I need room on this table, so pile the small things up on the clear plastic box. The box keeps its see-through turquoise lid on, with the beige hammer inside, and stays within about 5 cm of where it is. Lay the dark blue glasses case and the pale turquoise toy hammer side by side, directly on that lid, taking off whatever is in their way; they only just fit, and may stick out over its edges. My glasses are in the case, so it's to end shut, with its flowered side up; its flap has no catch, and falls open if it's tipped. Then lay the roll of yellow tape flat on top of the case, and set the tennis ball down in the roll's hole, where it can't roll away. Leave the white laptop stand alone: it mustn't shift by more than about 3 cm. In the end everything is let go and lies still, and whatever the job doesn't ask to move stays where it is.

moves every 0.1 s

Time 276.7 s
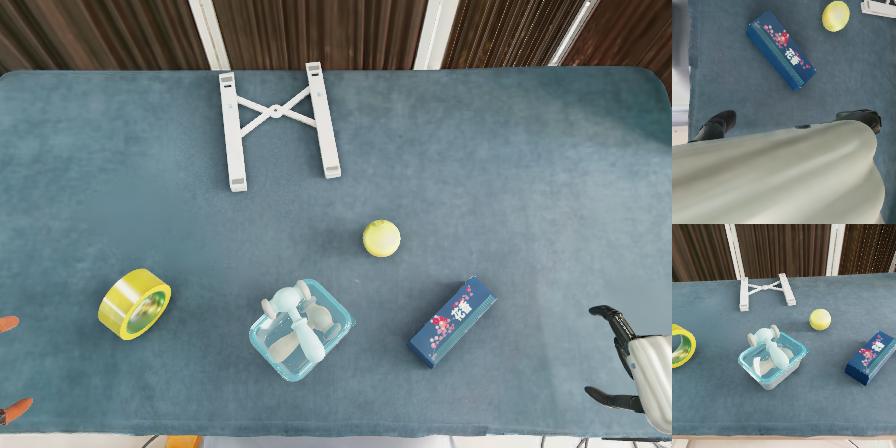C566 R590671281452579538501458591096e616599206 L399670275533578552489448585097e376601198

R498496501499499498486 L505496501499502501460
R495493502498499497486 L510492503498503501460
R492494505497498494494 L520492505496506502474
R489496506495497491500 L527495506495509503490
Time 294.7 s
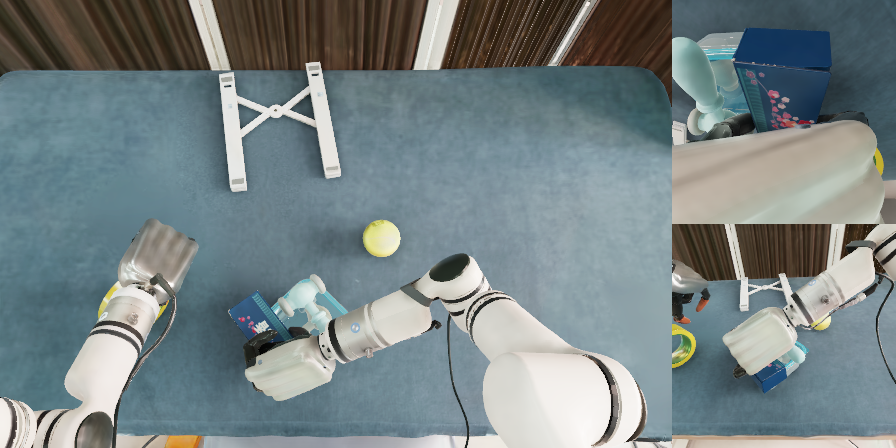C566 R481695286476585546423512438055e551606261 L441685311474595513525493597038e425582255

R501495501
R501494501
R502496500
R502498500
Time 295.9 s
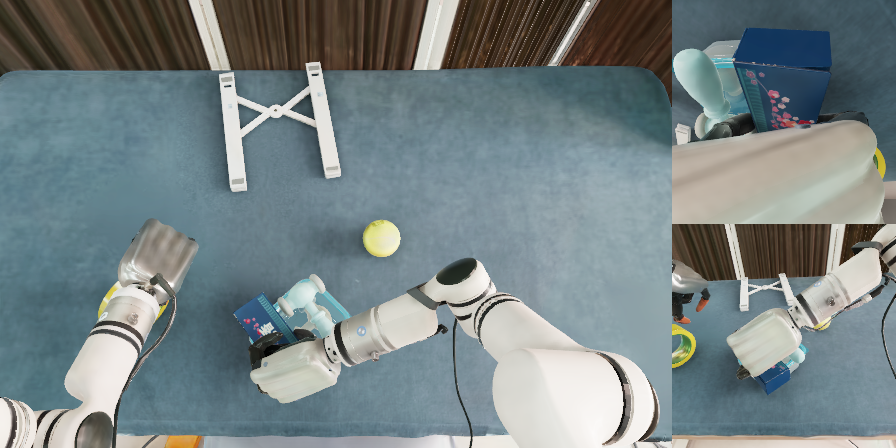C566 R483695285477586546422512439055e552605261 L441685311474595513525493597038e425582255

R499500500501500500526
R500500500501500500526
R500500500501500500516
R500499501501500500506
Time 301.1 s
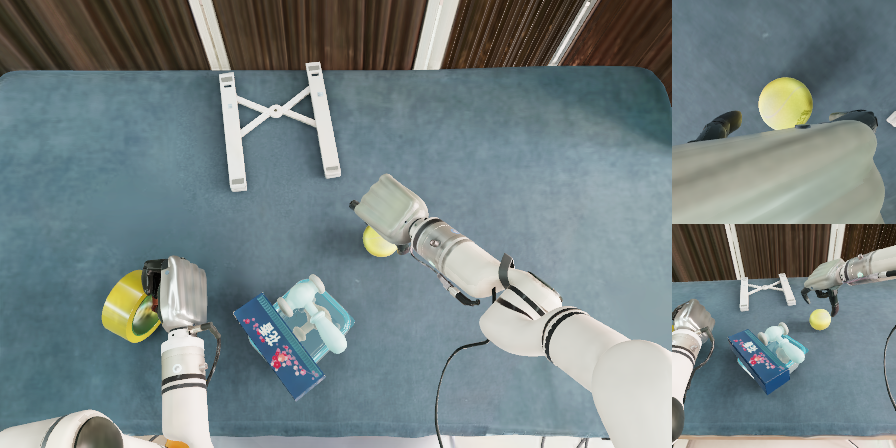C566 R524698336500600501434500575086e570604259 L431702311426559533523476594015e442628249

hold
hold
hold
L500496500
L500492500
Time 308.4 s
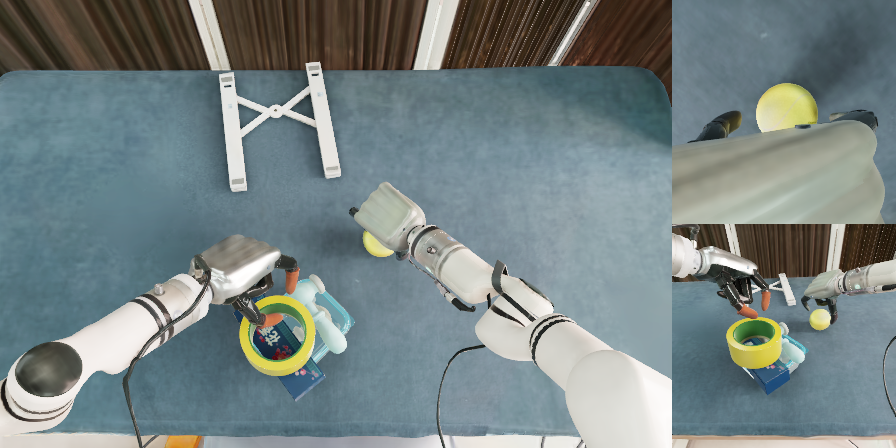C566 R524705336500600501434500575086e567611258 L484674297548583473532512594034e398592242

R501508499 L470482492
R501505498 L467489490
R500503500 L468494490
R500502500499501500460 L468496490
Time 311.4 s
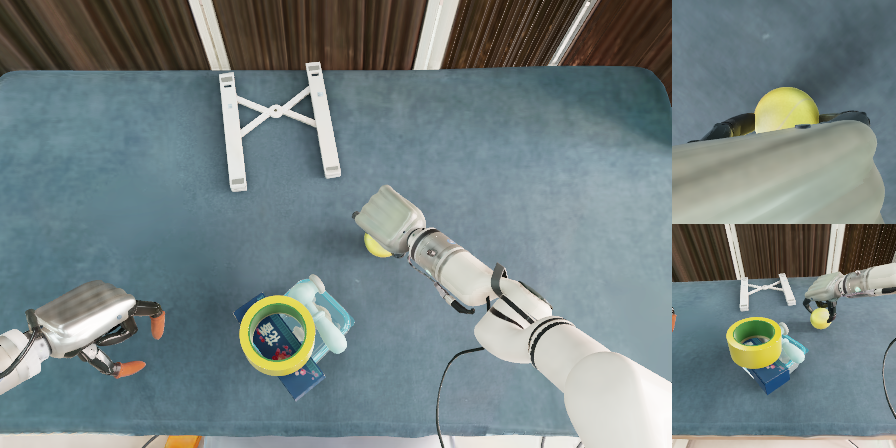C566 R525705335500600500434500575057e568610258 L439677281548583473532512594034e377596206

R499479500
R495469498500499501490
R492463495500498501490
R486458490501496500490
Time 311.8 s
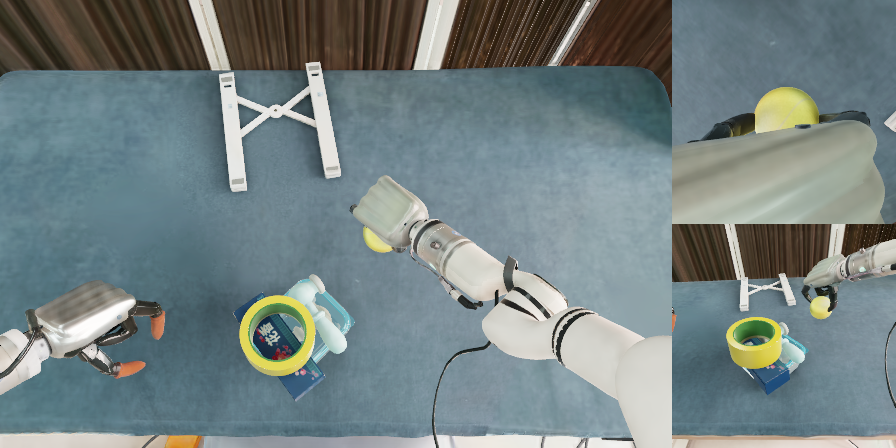C566 R523695333500600500433500574057e572600259 L439677281548583473532512594034e377596206

R482456484500494500490
R476457477499493501490
R473459474501491501490
R468465468500490501490
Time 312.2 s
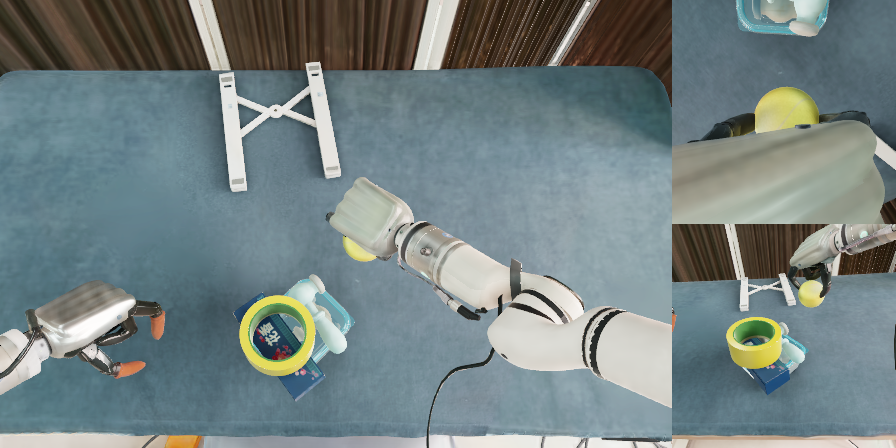C566 R513676322500600500424501565057e575582258 L439677281548583473532512594034e377596206

R467468467500489500490
R470476471500490500490
R476483475501491500490
R477487476500492500490
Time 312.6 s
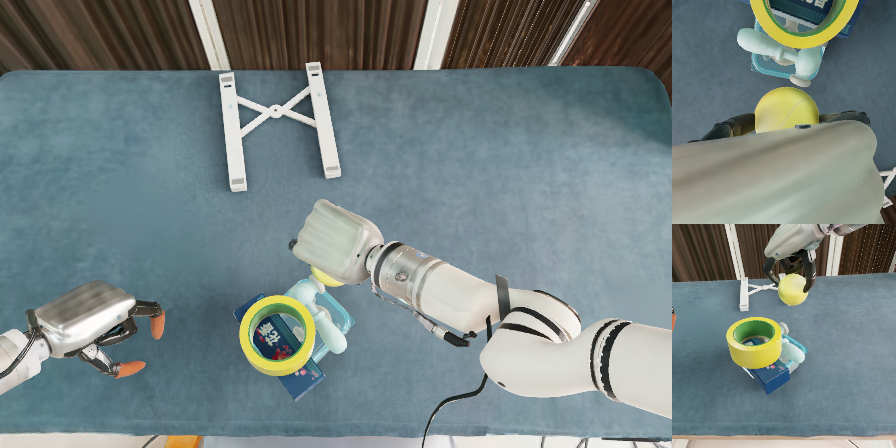C566 R502668309501600500416501554057e573573256 L439677281548583473532512594034e377596206

R485491486500495501490
R484493485500495501490
R480494478500493500490
R474492473500491500490
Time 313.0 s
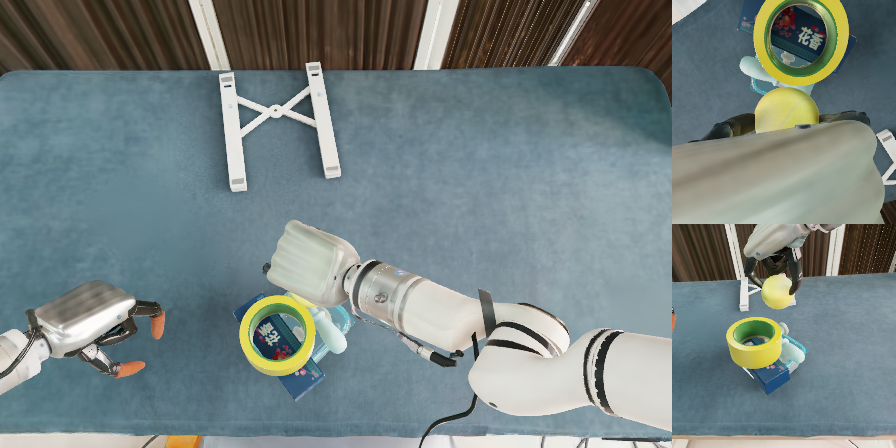C566 R494665301500600500411500546057e571570256 L439677281548583473532512594034e377596206

R484495484500495500490
R485499486501495500490
R484501483501494500490
R482502480499494500490
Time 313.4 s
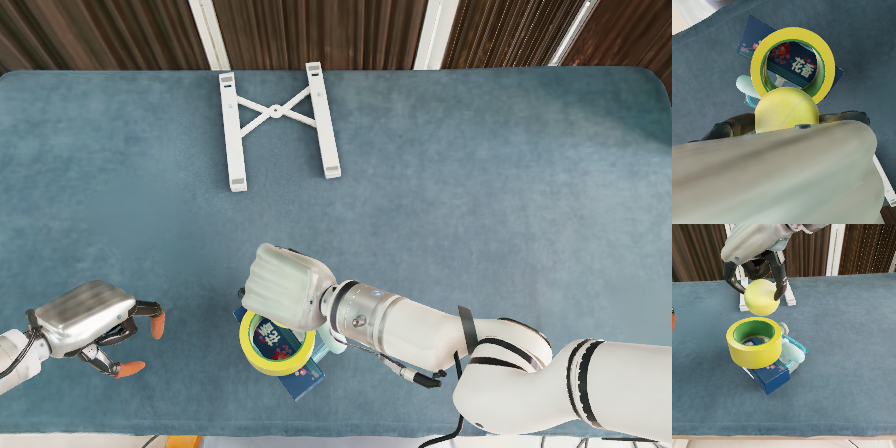C566 R489664295500600501408500539057e568569256 L439677281548583473532512594034e377596206

R487502486499496500490
R491505490500497500490
R493508491500497500490
R494508492
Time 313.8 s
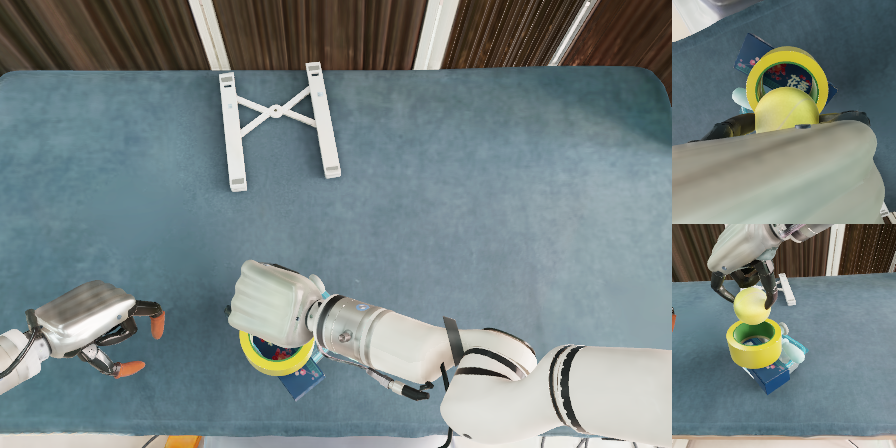C566 R485666290500600500406500535057e565570257 L439677281548583473532512594034e377596206

R494507494500498500490
R495506495
R497506497
R499507498
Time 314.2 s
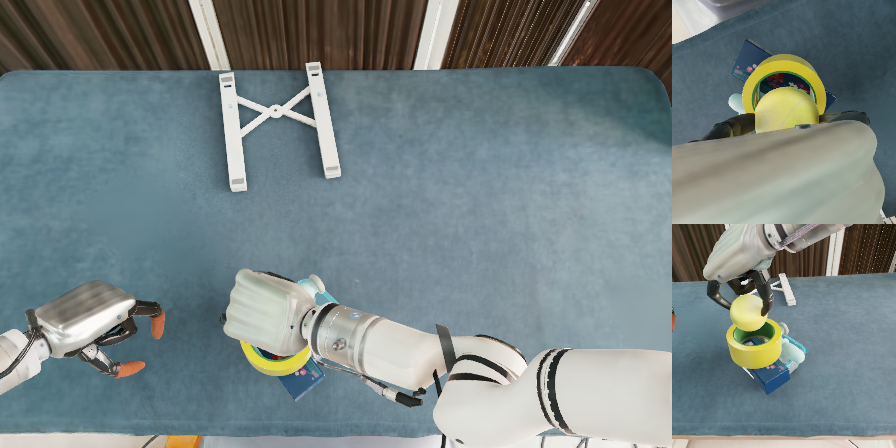C566 R483668288500600500406500533056e564572258 L439677281548583473532512594034e377596206

R499508499500499500490
R500506500
R500503500
hold
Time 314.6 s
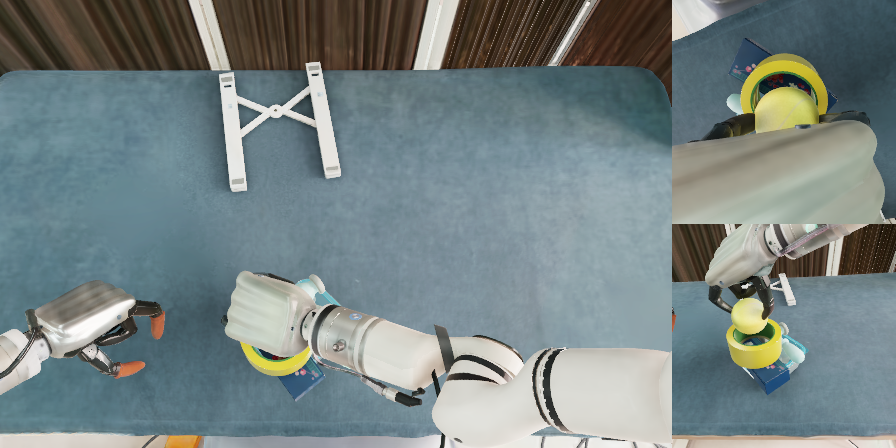C566 R483669288500600501405500533056e563573259 L439677281548583473532512594035e377596206

hold
R499501498
R499501498
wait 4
R501506500
R502511500
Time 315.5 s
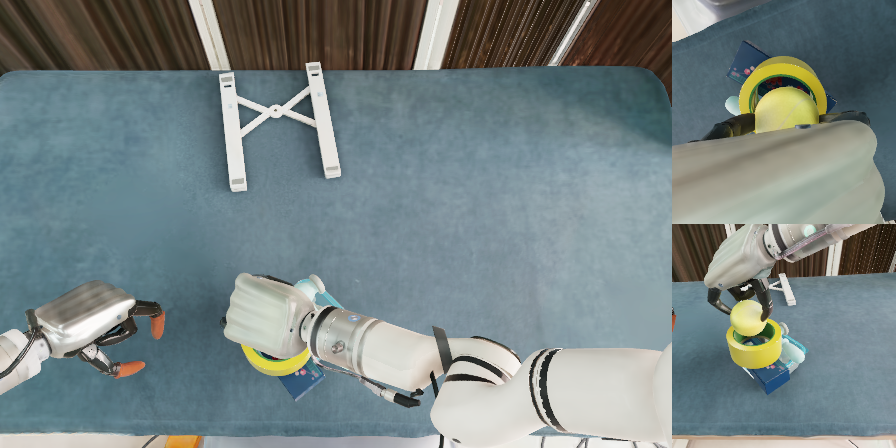C566 R483671288499600500405499532056e563575259 L439677281548583473532512594035e377596206

R503514501
R502512501
R502510501
R502505502
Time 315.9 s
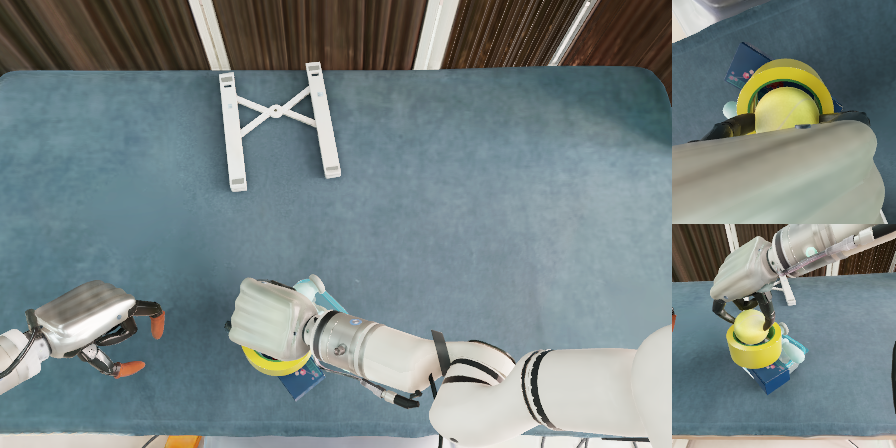C566 R483675288499600499406500533056e563579260 L439677281548583473532512594035e377596206

R501505502
R501506501
R501507501
R502507502
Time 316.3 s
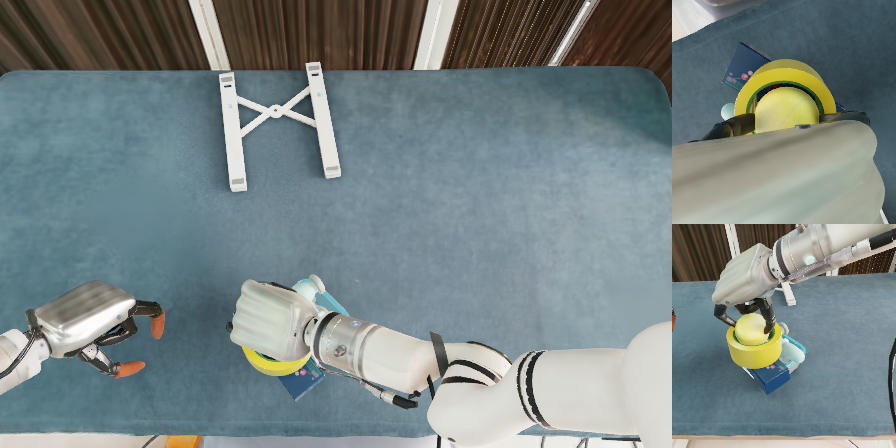C566 R483677288499600499406500533056e563580261 L439677281548583473532512594035e377596206

R501506502
R502504501
R501501501
hold
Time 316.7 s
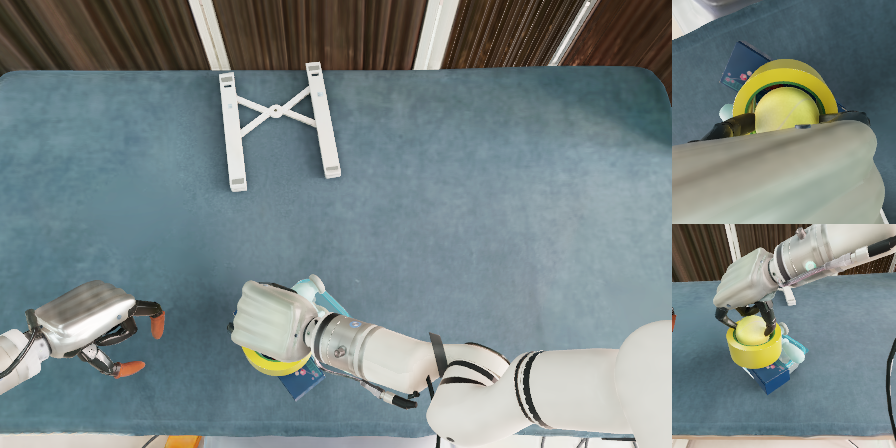C566 R483679288499600499406499533056e563581261 L439677281548583473532512594035e377596206

hold
hold
hold
R501500501500500499528
R501500501500500499528
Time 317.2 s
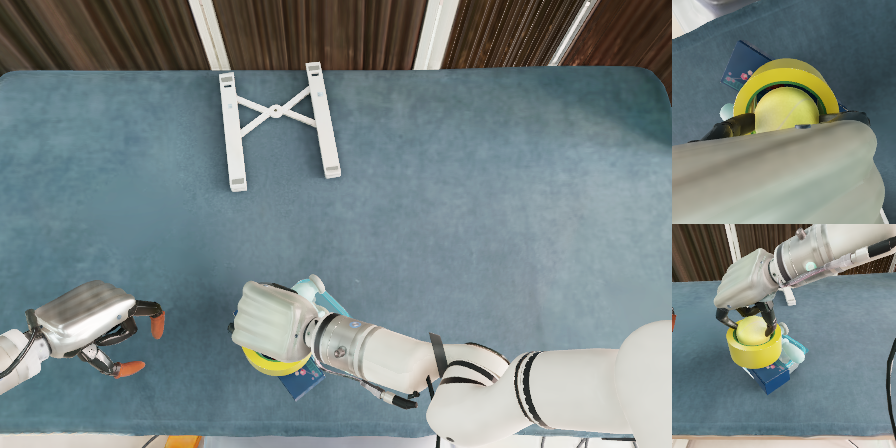C566 R483679288500600500405500533063e562581261 L439677281548583473532512594035e377596206

R500500501500500500521
R500500501500500500506
hold
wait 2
R500496500
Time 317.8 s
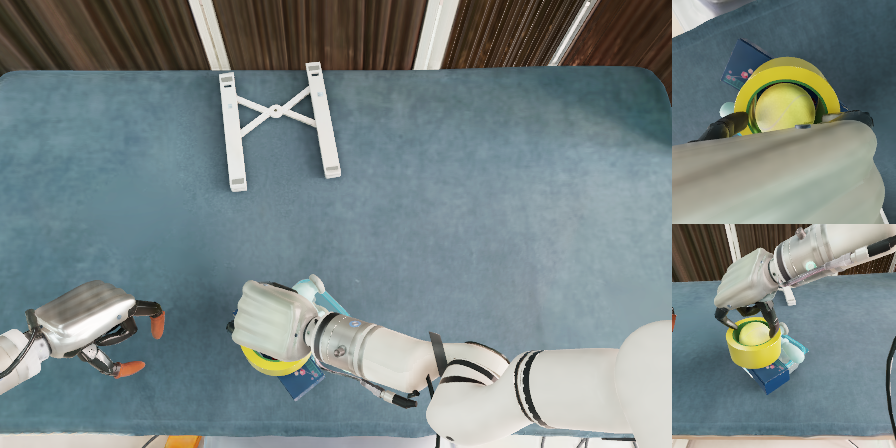C566 R484679288500600500405500532072e563581261 L439677281548583473532512594035e377596206

R500491500
R500483500
R501478499
R511474500
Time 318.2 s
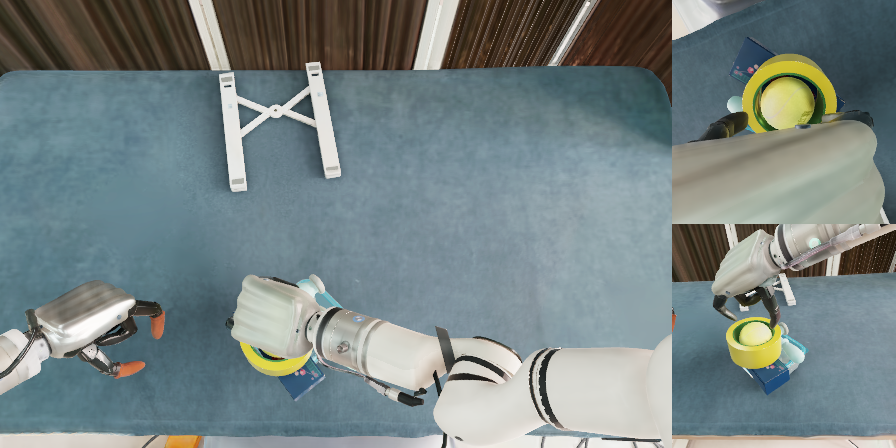C566 R485672288500600500405500532072e565575259 L439677281548583473532512594035e377596206

R520471500
R529477501
R532483500
R532488500
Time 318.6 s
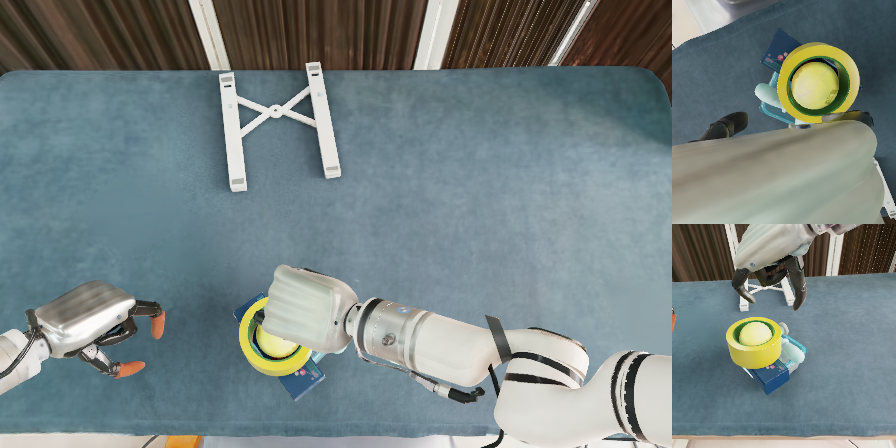C566 R496663288500600499406500533072e576568253 L439677281548583473532512594035e377596206

R530491501
R528496500
R524498499
R515499499
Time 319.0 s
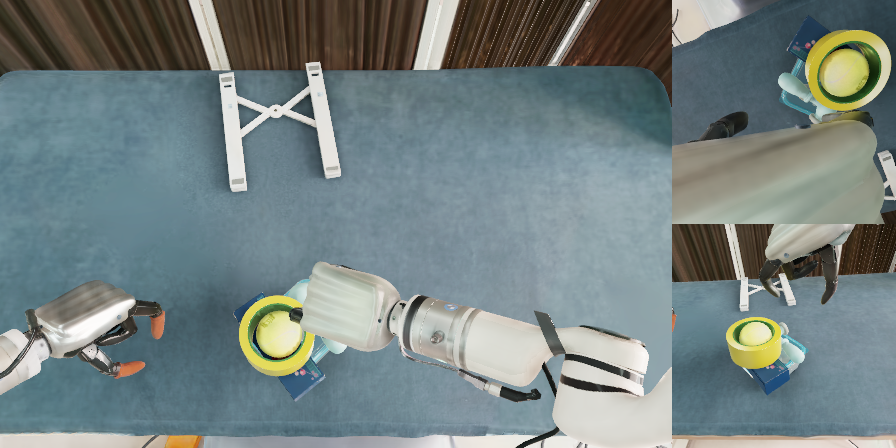C566 R506661289500600500405500533072e582565249 L439677281548583473532512594035e377596206

R512501500
R512503500
R513504500
R509502499
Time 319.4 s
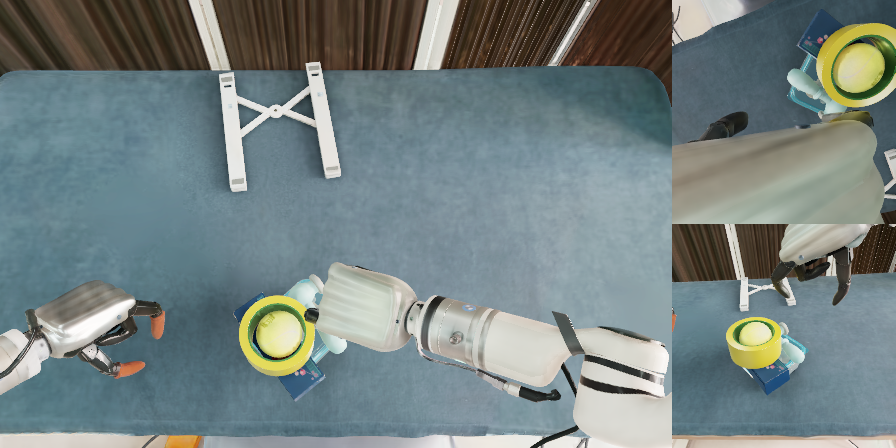C566 R511662289500600500405500532072e584565248 L439677281548583473532512594035e377596206

R508502500
R506503500
R505505499
R503507499
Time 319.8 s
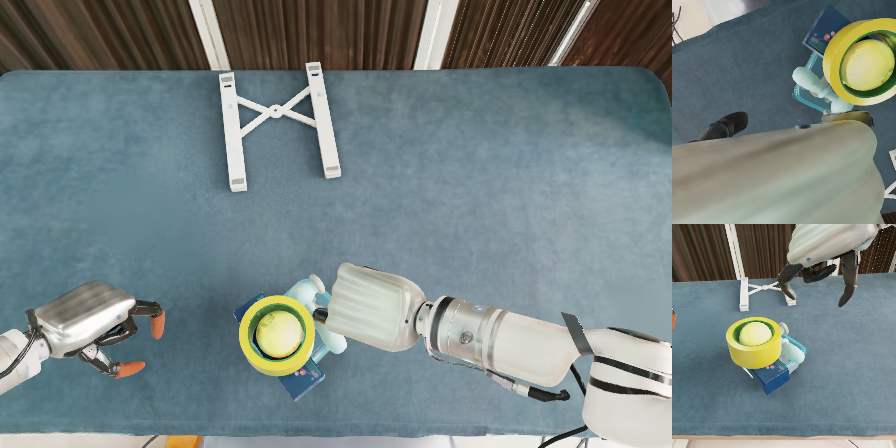C566 R513664289500600500406500533072e585566247 L439677281548583473532512594035e377596206

R503506499
R502503499
hold
hold
hold
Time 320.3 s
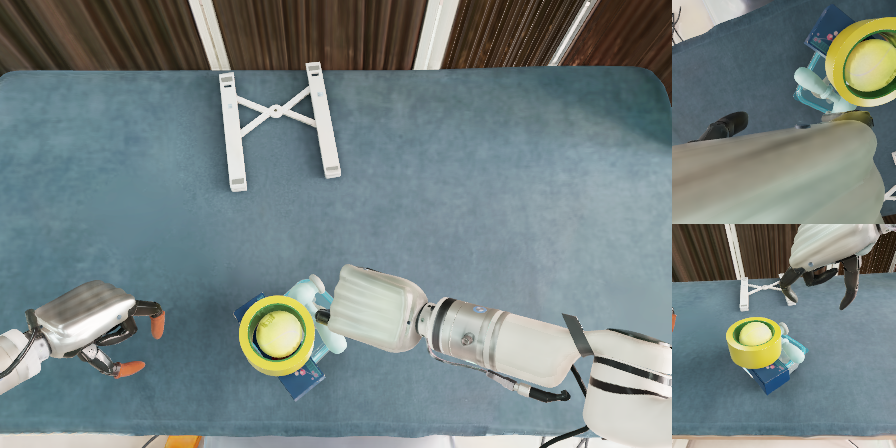C566 R513665289500600499406500533073e585567248 L439677281548583473532512594035e377596206

hold
hold
hold
hold
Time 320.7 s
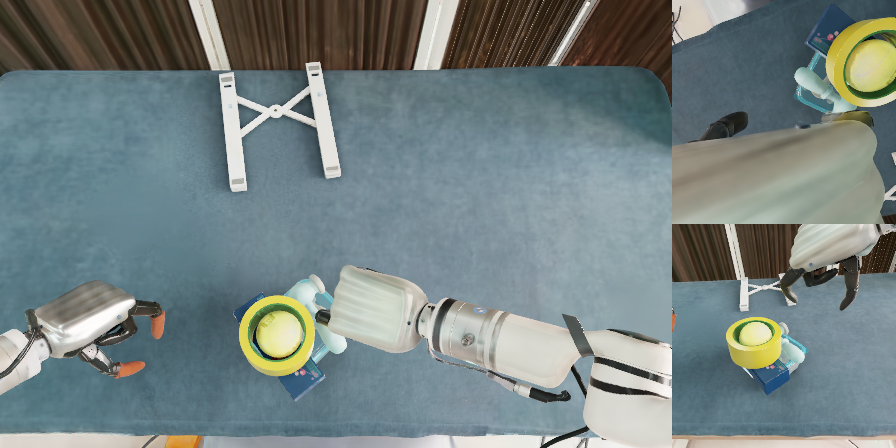C566 R514665289500600500405500533073e585567248 L439677281548583473532512594035e377596206

hold
hold
hold
hold
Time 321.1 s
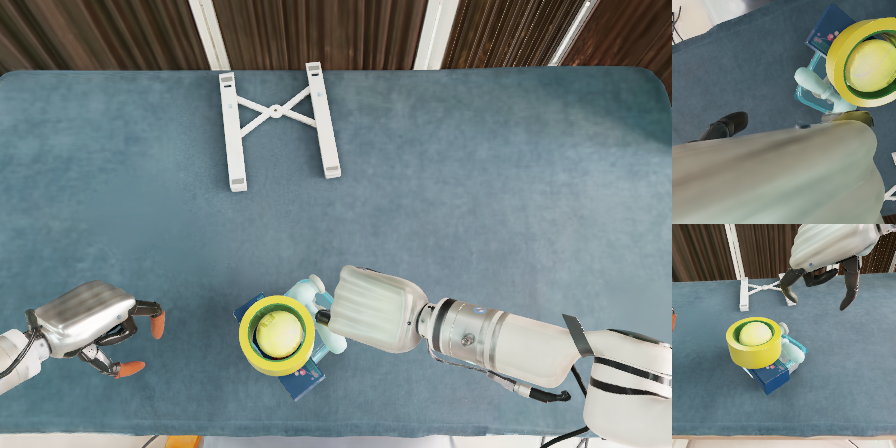C566 R514665289500600500405500533073e585567248 L439677281548583473532512594035e377596206

hold
hold
hold
hold
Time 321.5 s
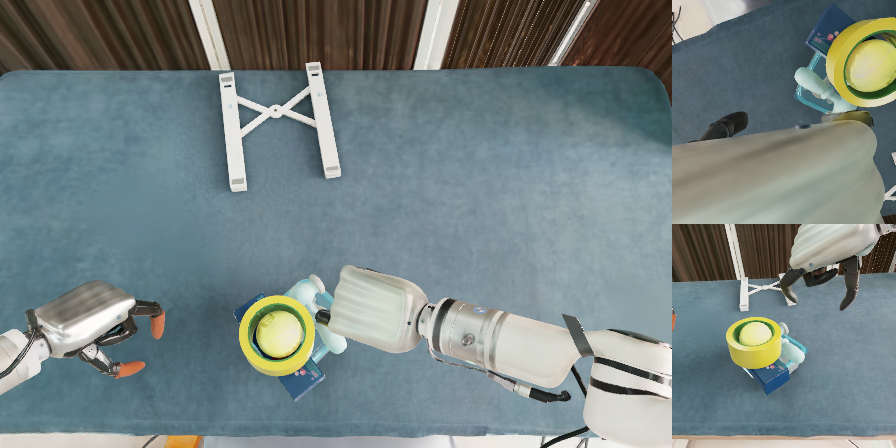C566 R514665289500600500405500533073e585567248 L439677281548583473532512594035e377596206

done
